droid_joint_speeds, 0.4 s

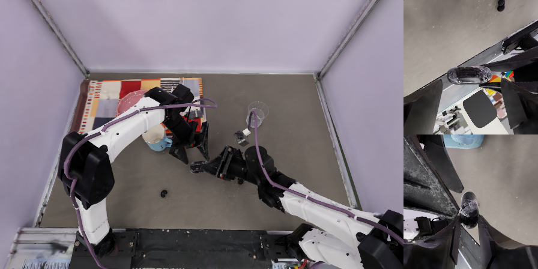R joints 38 74 27 21 -18 58, 228 -22 132, 47 77 -42, 11 -53 -84, 25. L joints -33 117 98 -68 35 -27, 259 13 138, -27 -50 -82, -3 -85 53, 81. Camera 12 -10 801, 45 1 -89, 1 -100 0

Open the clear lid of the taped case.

[0.00, 0.00, 0.00, -0.01, 0.00, 0.00, 0.89, -0.05, 0.01, -0.06, 0.10, -0.04, -0.02, 0.07]
